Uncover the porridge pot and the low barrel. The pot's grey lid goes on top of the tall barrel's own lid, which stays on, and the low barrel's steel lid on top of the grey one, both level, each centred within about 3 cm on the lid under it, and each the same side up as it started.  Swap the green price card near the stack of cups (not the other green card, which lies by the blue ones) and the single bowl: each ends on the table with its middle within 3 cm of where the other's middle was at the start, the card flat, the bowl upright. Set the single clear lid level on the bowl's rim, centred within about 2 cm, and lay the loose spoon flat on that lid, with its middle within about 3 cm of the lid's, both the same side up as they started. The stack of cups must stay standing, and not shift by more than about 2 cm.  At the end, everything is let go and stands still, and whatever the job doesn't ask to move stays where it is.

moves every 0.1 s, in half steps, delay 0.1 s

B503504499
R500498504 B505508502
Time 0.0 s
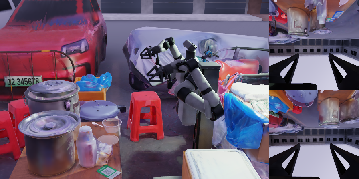C520 R511625774407538495505501400089e596663815 L518626647408537493508502400090e608665616

R500498504 B508512504
B510515504
B510516504
B511517505
B510517505
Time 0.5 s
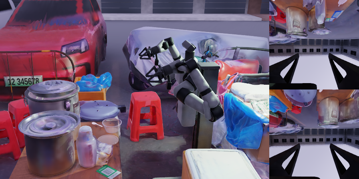C520 R508625769408538495506501400089e593663812 L516626643408537493508502400090e606665613

B511516504
B511516504
B511516505
B510516505
B510516505
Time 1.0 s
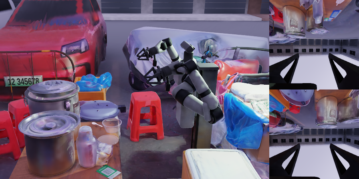C520 R504625763408538494507501400089e589663807 L514626636408537492510502400090e604665608

B510516505
B511516505
B511517505
B511517505
B511517504
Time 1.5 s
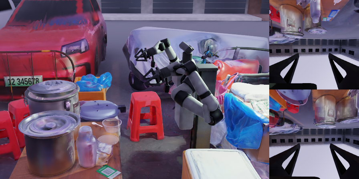C520 R501625756408538492508501400089e585663801 L512626630408537490511502401090e603665602

B511516504
B508512503
B505508502
hold
hold
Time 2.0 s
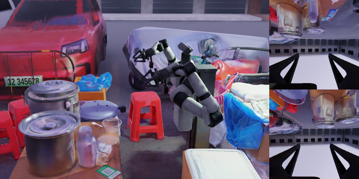C520 R498625751408538492509501400089e582664796 L510626625408537490512502401090e602665598

hold
hold
R485516527484500499490 L487526485516494497500
R473532556466502499490 L473550471535488493500
R462546585448504497477 L460580456551482489500
R457552596440504498483 L454590450559478489500
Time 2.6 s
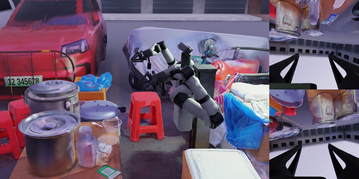C520 R493630758408538486508484402074e583670794 L506632620410542491518517403090e603668600

R454556602438504498474 L453600445563476488500
R457552598438506500484 L455596448563478488500
R461556573438504500475 L455596448563478488500
R463560553436504500484 L453594443563476490500
R468570525461502492488 L453592441561476490500e492524503
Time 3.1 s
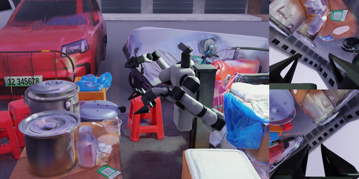C520 R481647779409529470504435424030e585684786 L494657608416554501539562431090e608675604

R473578508483498486500 L453592445561478488500e482522498
R477582486506492480500 L453584447561476490500
R479592470521486474500 L454578450561474492500
R482596452527484472507 L455584464561478490500
R485598440527484472507 L457584466561478490500
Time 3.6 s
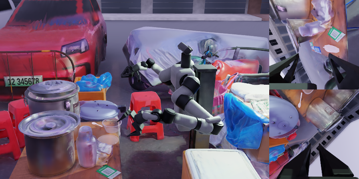C520 R474668778416542465496431427024e584687785 L482682595421559516557581484090e605679603

R489604427527484470508 L459580470554474485500e467510493
R489606427529486471505 L460580472546470478500e463508490
R489606423529488473507 L465578483533466467500
R489604425529488473505 L471584487524462454500
R489602425529486473507 L475582506521464450500
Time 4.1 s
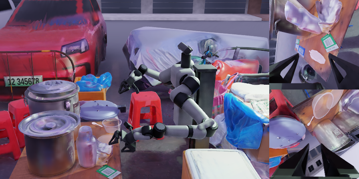C520 R471695759436569467492451413035e579681791 L473707588429567521570563535090e595679600

R487598426528486475505 L476576520521466452500
R484578436526486480505 L478574522519466452500
R485564448524488484500 L478572520519466452500
R483540468521492490500e433468504 L475552508516468459500
R482524480517496494500e451496491 L471536507513472467500
